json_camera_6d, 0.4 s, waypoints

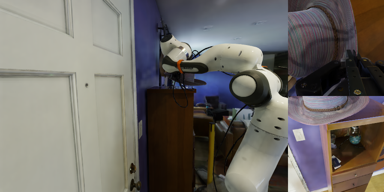R 238 -128 1049, 34 54 77, -52 79 -33, 7. Camera 100, -3 -99 -13
{"arm": {"position": [0.238, -0.128, 1.049], "rotation": [0.786, 0.283, -0.550, -0.515, 0.791, -0.329], "gripper": 0.007}}

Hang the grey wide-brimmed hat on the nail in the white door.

{"arm": {"position": [0.207, -0.148, 0.880], "rotation": [0.602, 0.601, -0.526, -0.789, 0.547, -0.278], "gripper": 0.000}}
